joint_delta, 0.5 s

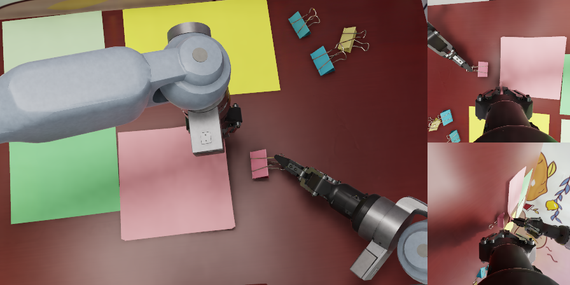R joints -98 40 19 119 -86 11 7, 332 -123 47, 67 64 -39, 2 51 86, 2. L joints -20 -65 71 -100 15 -11 69, 386 -23 41, 0 -13 -99, -1 99 -13, 9. Camera 119 18 929, 28 -3 -96, -10 -99 0

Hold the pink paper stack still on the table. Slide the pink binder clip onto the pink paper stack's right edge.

R563550443369526557686498 L489497514500491504488491
